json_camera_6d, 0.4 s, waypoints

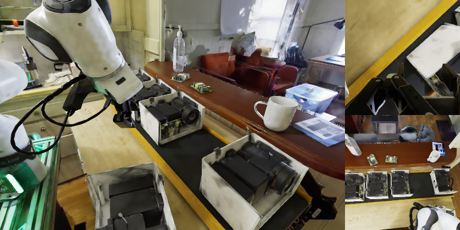R -122 6 570, 11 54 84, 3 -84 54, 58. Camera 496, 3 -87 -49
{"arm": {"position": [-0.122, 0.006, 0.570], "rotation": [-0.994, 0.030, 0.108, 0.032, -0.843, 0.537], "gripper": 0.058}}

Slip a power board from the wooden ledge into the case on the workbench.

{"arm": {"position": [-0.058, -0.102, 0.694], "rotation": [-0.850, 0.436, -0.296, -0.527, -0.714, 0.462], "gripper": 0.058}}
